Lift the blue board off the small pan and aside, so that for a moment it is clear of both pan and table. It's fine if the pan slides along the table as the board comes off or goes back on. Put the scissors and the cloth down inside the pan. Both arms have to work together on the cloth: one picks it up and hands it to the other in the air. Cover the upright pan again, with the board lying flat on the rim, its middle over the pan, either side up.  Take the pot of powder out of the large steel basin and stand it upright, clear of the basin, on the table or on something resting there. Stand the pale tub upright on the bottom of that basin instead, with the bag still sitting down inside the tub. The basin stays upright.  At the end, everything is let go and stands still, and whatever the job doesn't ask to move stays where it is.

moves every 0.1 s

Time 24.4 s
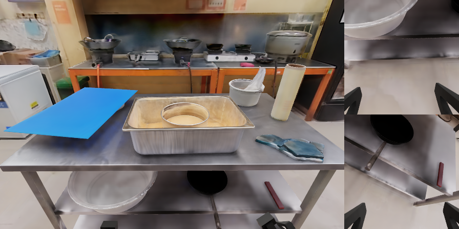C529 R577654328500558581586459530089e583651180 L453663323500564577600501500089e427646177 E500529

R500493500e500493500 L500493500e500493500 E501501
R502485500e500486501 L501485500e500486500
R502478500e500480501 L501479500e500480500
R501476501e500478501 L500478500e500478500
R501477501e500478501 L500477500e500478500
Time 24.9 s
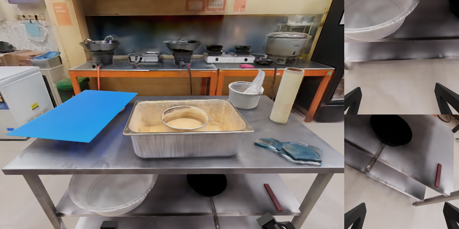C529 R577654329500558581586459529089e582651180 L453663324500564577600501499089e426646179 E500529

R501477500e500478500 L500477501e500478501
R501476500e500478500 L501478500e500478501
R500476500e500478501 L500478500e500478500
R501477500e500478500 L500478500e500478500
R501477501e500478501 L500477500e500478500
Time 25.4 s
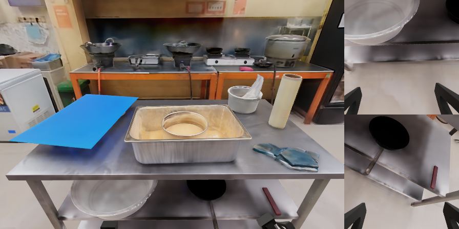C528 R581652332500558581586459529089e586649183 L456661327500564577600501499089e431644182 E500529

R500477501e500478501 L500477500e500478500
R501476500e500478500 L500478500e500478500
R501476500e500478500 L500478500e500478500
R501476501e500478501 L500478500e500478500
R501476501e500478501 L500478500e500478500
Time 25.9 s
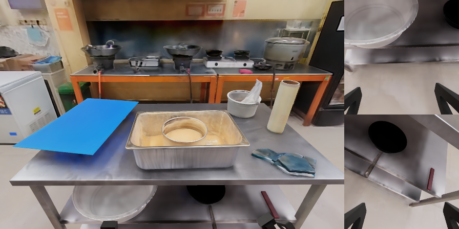C529 R572655332500558581586459529089e578652183 L448664327500564577600501499089e423646181 E500529

R501476501e500478500 L500477500e500478500
R501477500e500478500 L501477500e500478500
R500476500e500478500 L501478500e500478500
R500477500e500478500 L500478500e500478500
R501477501e500478500 L500478500e500477500
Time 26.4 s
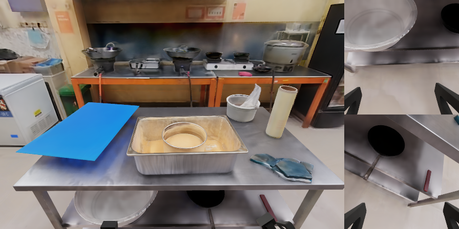C529 R577653327500558581586459529089e582650179 L452662323500564577600501499089e426645177 E500529

R501477501e500478500 L500478500e500477500
R500476500e500478500 L500477500e500478500
R500476500e500478500 L500477500e500478500
R500477500e500478500 L500478500e500478500
R500477501e500478500 L500478500e500478500
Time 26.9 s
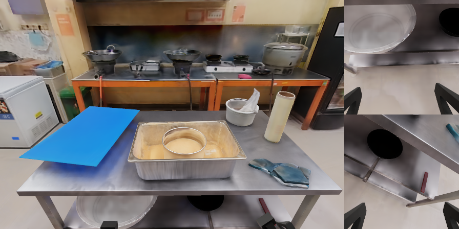C528 R580655327501558581587459529089e584652179 L456664324501564577600501498089e429647178 E500529

R501477501e500478501 L500478500e500478500
R501477500e500478500 L500478500e500478500
R500477500e500478500 L500478500e500478500
R500477500e500478500 L500478500e500478500
R501477500e500478500 L500477500e500477500
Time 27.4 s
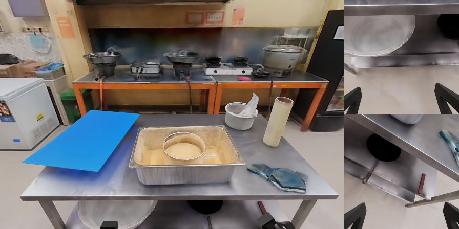C530 R577657329498558581585459532089e587654181 L453666321498564577600501502089e432648174 E500529

R501477501e500478501 L500478500e500477500
R500477500e500478501 L500478500e500477500
R500476500e500478500 L500478500e500478500
R501476500e500478501 L500478500e500478500
R500477500e500478500 L500478500e500478500
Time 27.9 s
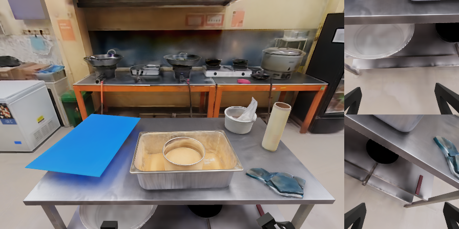C529 R579657329500558581586459530089e585654180 L454666323500564577600501500089e429648178 E500529

R500477501e500478500 L500478500e500478500
R500477501e500478501 L500478500e500478500
R501477500e500478500 L500478500e500477500
R501477500e500478500 L500477500e500478500
R500477500e500478500 L500477500e500478500
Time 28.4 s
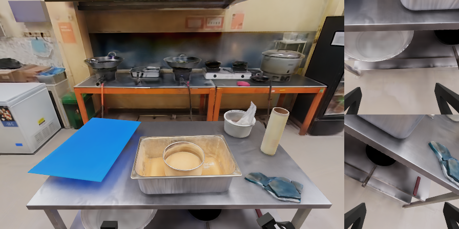C528 R579657327500558581586459530089e585654178 L454666321500564577600501500089e429648176 E500529

R500477500e500478500 L500478500e500478500
R500477500e500478500 L500478500e500477500
R501477500e500478501 L500478500e500477500
R501477501e500478501 L500477500e500478500
R500477500e500478501 L500478500e500478500
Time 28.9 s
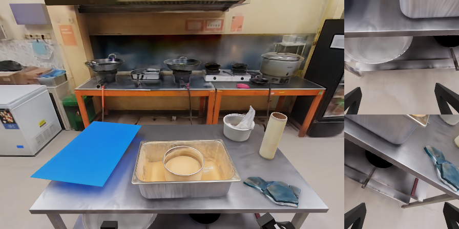C529 R580653330501558581587459528089e583650181 L456661327501564577600501498089e428644182 E500529

R500477500e500478500 L500478500e500478500
R501477500e500478500 L500478500e500478500
R500477500e500478501 L500478500e500477500
R500480501e500481501 L500481500e500480500
R500487501e500488501 L500487500e500487500
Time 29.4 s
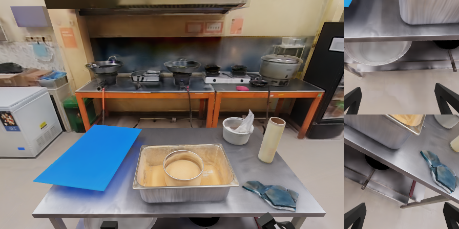C528 R577654329501558581586459529089e581651181 L452663326501564577600501499089e425646180 E500529

R501493500e500494500 L500494500e500494500
R501496500e500498500 L500497500e500498500
R500497500e500499500 Le500499500
R500498500e500499500 Le500499500
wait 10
E501631
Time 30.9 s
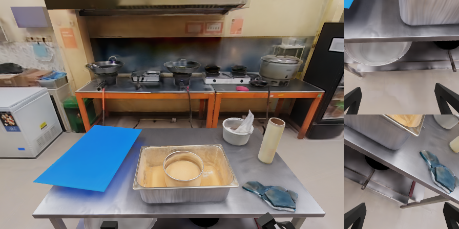C528 R577654329501558581586459529089e581652181 L452663326501564577600501499089e425646180 E500532

E501631
E501585
E501519
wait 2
B505499500
B510498498
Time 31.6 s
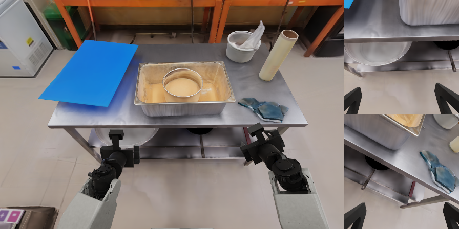C555 R576648327501558581587459529089e580645178 L451657323501564577600501498089e424639178 E500556

B514497497
B518496496
B519496496
B519496496
B519496496
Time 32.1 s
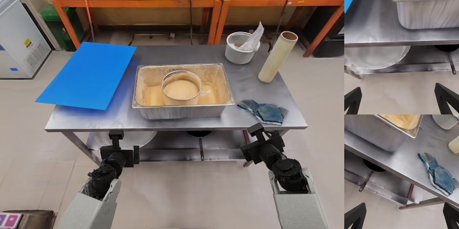C556 R576650324499558581586459531089e584647176 L452659318499564577600501501089e428642172 E500556

B519496496
B519496496
B519496496
B519496496
B519496496
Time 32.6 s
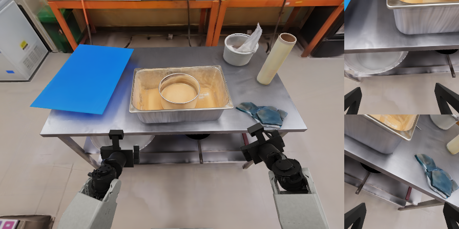C555 R579651322501558581586459529089e584649174 L454660318500564577600501499089e428643173 E500556

B519496496
B519496496
B519496495
B519496495
B519496496
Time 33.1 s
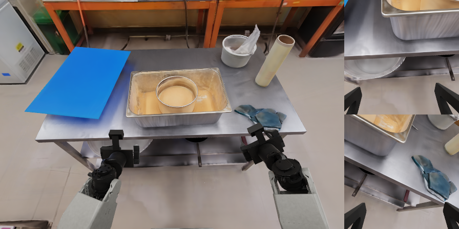C555 R575647327500558581586459530089e581644179 L450656322500564577600501500089e426639176 E500556

B519496496
B519496496
B519496496
B519496496
B519496495
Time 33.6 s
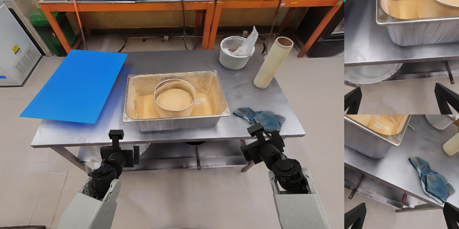C555 R577649327501558581586459529089e582646178 L452658323500564577600501499089e426641177 E500556

B519496496
B519496496
B519496496
B519496496
B519496496
